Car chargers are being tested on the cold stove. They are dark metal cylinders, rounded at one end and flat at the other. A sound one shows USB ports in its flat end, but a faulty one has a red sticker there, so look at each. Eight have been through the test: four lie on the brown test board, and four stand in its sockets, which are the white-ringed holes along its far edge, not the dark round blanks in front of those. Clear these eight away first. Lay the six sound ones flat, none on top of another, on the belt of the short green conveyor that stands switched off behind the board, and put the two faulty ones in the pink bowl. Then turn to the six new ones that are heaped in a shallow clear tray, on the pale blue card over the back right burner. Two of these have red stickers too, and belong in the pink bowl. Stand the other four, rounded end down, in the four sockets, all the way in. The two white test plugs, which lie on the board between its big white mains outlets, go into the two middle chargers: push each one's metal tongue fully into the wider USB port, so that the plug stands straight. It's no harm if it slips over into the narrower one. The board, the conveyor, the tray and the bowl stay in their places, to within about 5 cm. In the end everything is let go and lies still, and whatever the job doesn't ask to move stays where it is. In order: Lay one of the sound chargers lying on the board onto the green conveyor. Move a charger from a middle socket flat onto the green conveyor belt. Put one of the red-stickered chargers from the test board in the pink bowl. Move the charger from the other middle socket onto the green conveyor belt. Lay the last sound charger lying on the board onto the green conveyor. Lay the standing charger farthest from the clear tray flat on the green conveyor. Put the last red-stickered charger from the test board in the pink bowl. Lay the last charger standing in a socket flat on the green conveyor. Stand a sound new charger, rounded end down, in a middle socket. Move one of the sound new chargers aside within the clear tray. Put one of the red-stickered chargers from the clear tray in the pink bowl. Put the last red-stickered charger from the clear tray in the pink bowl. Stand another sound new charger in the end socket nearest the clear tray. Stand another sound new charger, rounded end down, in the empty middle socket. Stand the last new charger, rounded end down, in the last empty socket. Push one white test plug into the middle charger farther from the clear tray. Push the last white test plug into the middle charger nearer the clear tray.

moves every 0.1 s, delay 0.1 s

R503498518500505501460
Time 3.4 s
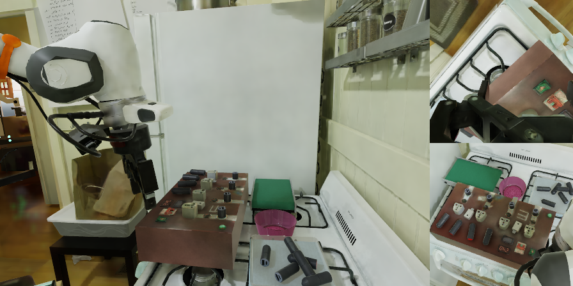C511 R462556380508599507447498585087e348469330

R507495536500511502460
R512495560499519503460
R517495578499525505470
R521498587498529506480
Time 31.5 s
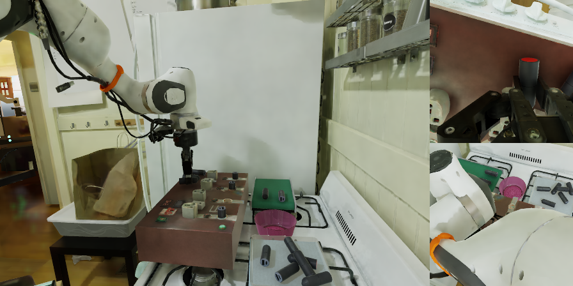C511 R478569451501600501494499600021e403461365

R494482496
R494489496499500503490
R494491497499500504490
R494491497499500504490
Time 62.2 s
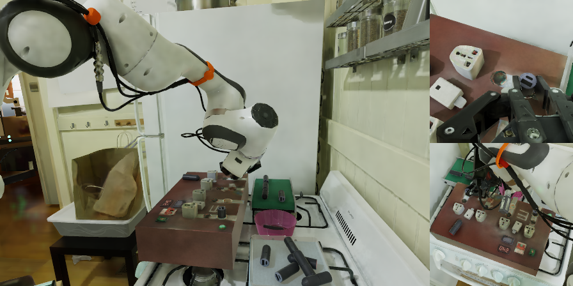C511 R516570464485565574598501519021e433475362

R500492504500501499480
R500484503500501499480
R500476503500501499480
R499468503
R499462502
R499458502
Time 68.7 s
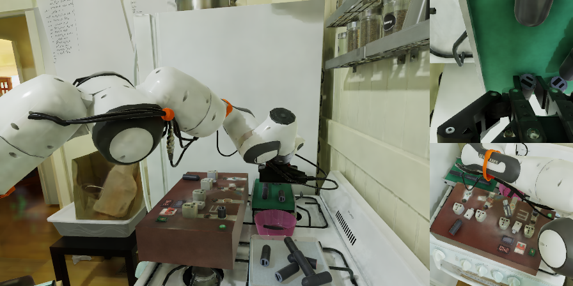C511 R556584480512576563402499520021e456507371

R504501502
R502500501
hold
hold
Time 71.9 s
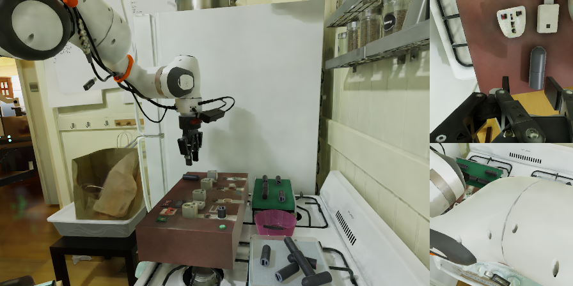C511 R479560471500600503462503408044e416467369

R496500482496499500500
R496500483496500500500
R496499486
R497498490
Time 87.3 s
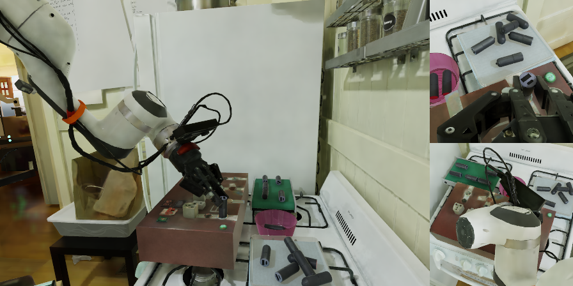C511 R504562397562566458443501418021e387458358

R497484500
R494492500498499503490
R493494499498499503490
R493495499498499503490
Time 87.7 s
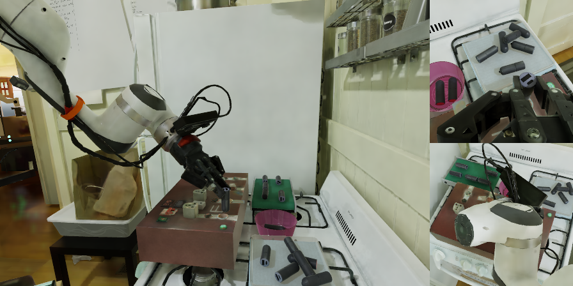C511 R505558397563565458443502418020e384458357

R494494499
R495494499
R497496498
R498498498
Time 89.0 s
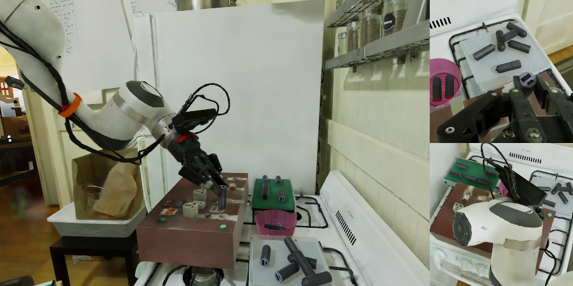C511 R503556396562566457444499417020e383458356

hold
R510502513509503500490
R519502526517505501490
R531505542528509503490
R542508554534511504490
R548512559538514506490
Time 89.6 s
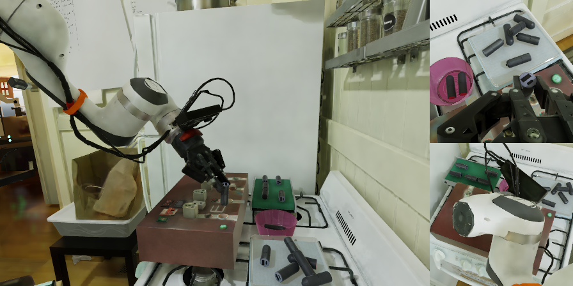C511 R506556402559573465440511421020e386458356

R551515560540515507490
R551517560540517509490
R551517558540518510490
R550516557539519511490
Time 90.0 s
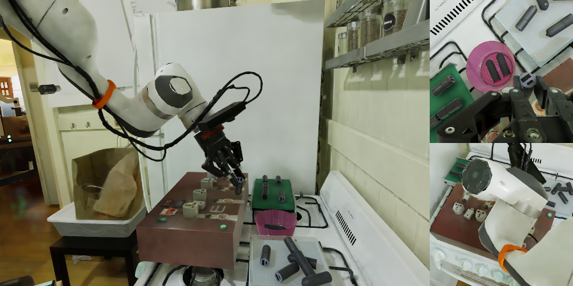C511 R517559417549586487428532439020e398459358

R549515557539519512490
R549515556538519514490
R549515555537518515490
R550515556535517516490
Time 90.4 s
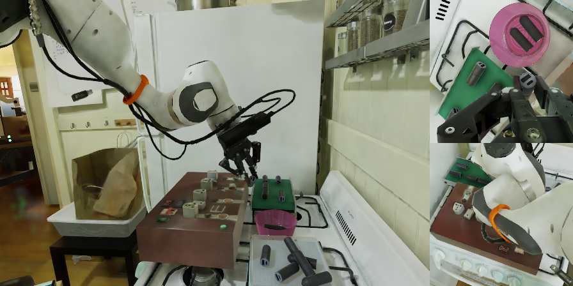C511 R527563432537592513413540470020e413463360

R551515557535517517490
R553516558534516519490
R554518558534516520490
R554521556532515520490
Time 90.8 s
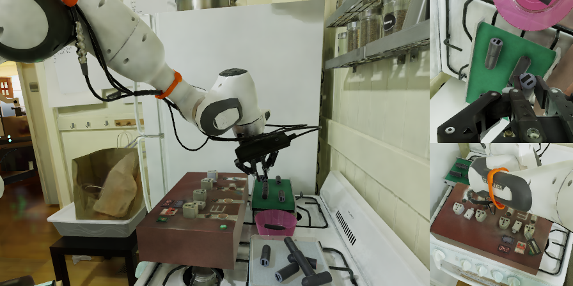C511 R537567447525589538404528498020e428472362

R553524554530514521490
R545528544524511518490
R538530534520509516490
R528527521514506511490
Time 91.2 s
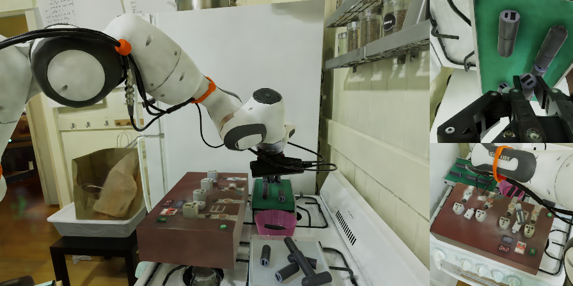C511 R548575460516580557402509515020e444485362

R520523511509504507490
R514516505506502504490
R511510502504501502490
R510504501504501501490
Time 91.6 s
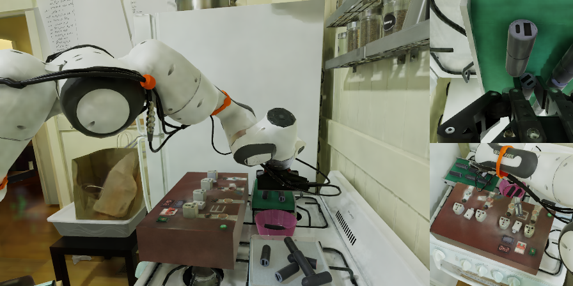C511 R552583464512577562402500519020e451494363

R509500500503501500490
R509500499
R509500499
R509500498
R509500498
R508501498
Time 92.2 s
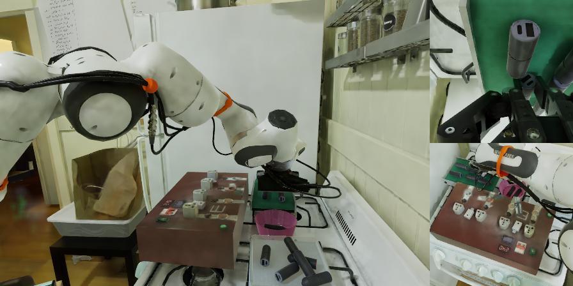C511 R552584464512576563402500520020e452495363

R506501499
R504501500
hold
hold
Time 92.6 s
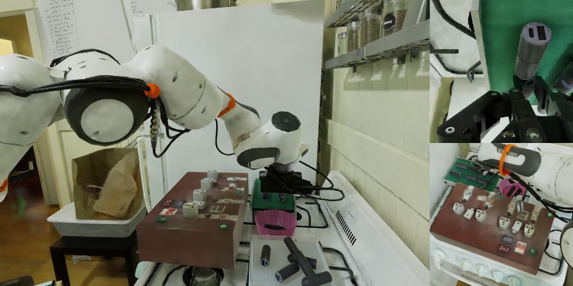C511 R554584464513575565402499520020e453496362

hold
hold
R499500500500500500514
R499500500500500500510
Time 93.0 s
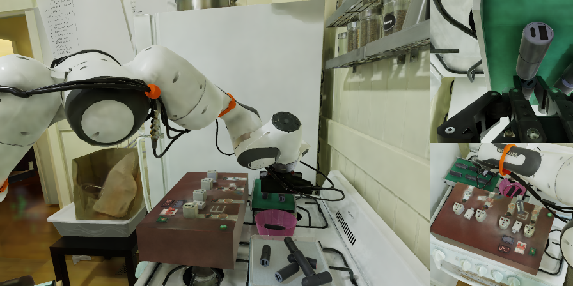C511 R554584464513575565402499520020e453497362

R499500500500500500510
hold
R499485495496500500500
R498471491493500499500
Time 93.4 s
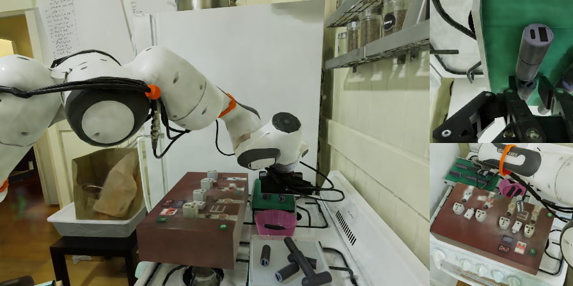C511 R554584464513575565402499520030e453496362

R494469470482498499500
R488472449471497500500
R485480434462498500500
R485484428458499500500
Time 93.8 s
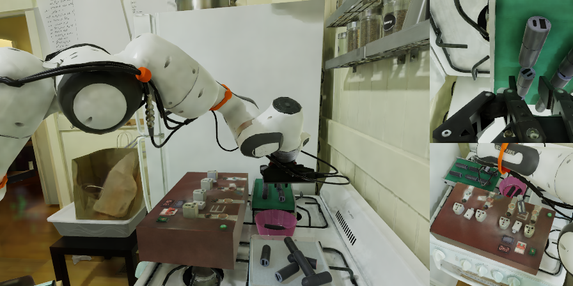C511 R554578458511583555401504515030e450492364

R485489427456499500514
R486492428456499501514
R488494429456499501511
R490495430456499501500
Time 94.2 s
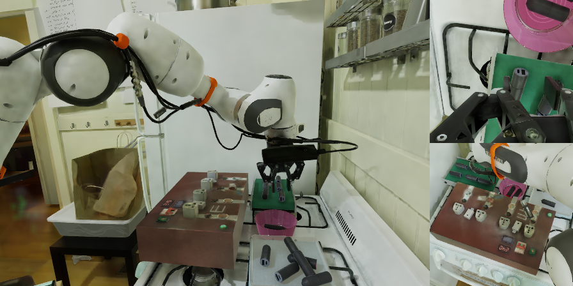C511 R549576440508598518400507506043e443486368

R492496430456500500500
R494496430457500500500
R496498430457500500500
R497501430458500500500
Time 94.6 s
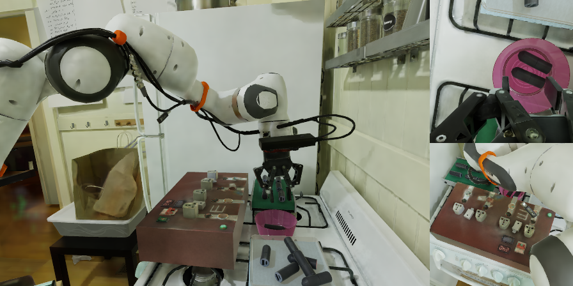C511 R545577421505597477400504497044e441486374

R499508435461500500500
R499513440464500500500
R502508458474501499500
R504501474483502497500
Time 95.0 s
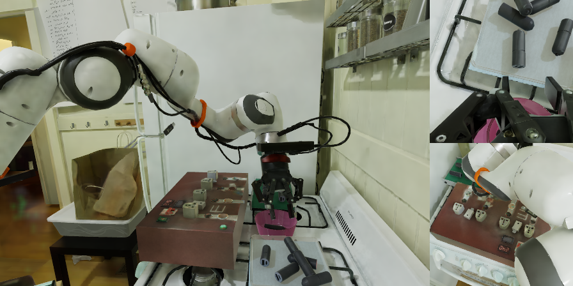C511 R542582404503583445400497491044e442491380

R506492485490503496500
R506486489493504495500
R506484490495504495500
R505486491495504495500
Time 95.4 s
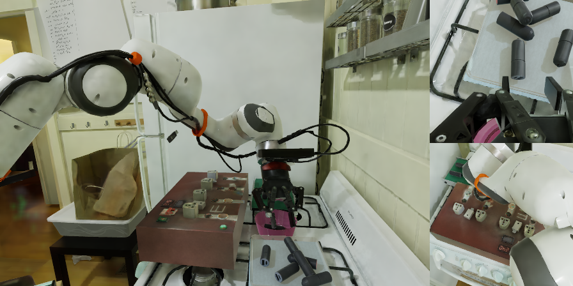C511 R542584401502579439400496491044e443493382

R503490493496503496500
R501495496497502497500
R500498498
hold
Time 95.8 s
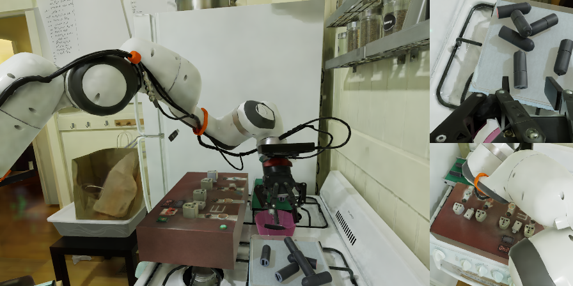C511 R543581399503577436400499494044e443493382

hold
hold
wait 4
R501516490
R503530480
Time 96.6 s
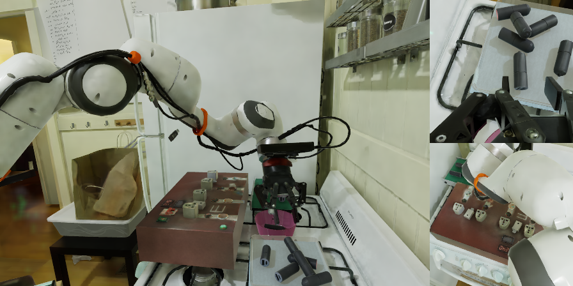C511 R543581399504576435400500494044e443494383

R503536481
R503538486
R502526494
R502514499502499498500
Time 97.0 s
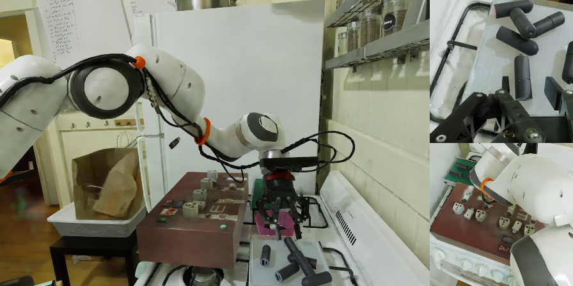C511 R543590393502575434400498495044e445495382

R502505502502498498500
R502501502503498498500
R502501502503498498500
R501501502503499499500
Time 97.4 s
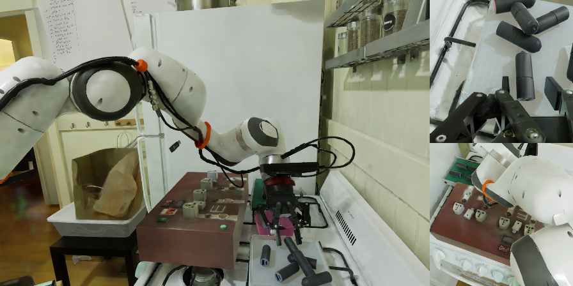C511 R543592393502575434400498495044e445496382

hold
hold
R498498499
R498498499
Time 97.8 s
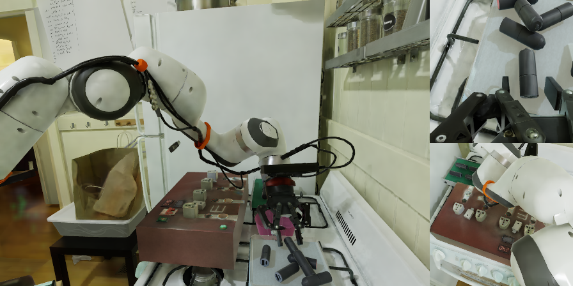C511 R544592394504576435400499494044e445496382

R498499500
R498500501
R499501502
R499502502
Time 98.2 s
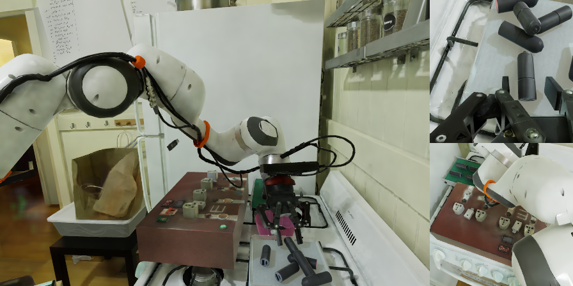C511 R543592393504576436400500494044e445495381

R500502502
hold
hold
hold
R501501500500500500460
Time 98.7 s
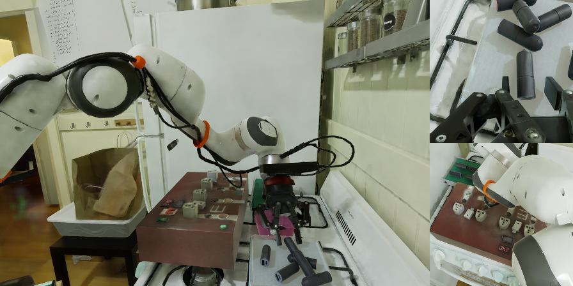C511 R543592393504577436400499494044e445494381

R500501501500500500460
R500500501500500500460
R500500501500500500469
R500484500501500500479
